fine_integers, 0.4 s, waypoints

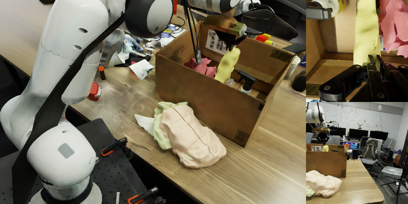R 733 202 291, 21 0 -98, -36 93 -8, 9. Camera 41 -386 845, 35 61 -71, 87 -50 0
73318,20235,29059,-5503,28807,-571,883

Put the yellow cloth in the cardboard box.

72274,23096,23218,-5396,28693,-2782,0
